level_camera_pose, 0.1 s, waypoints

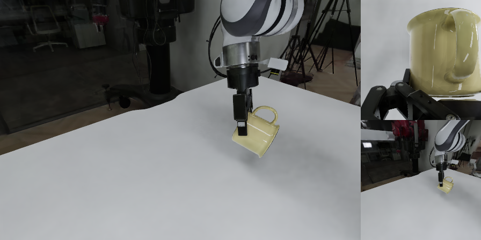R 165 328 472, 10 93 -35, -40 -29 -87, 86. Camera 421, -1 52 85, 100 2 0
R541582368510593465460471413086

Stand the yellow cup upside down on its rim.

R537579369481589458506459409045
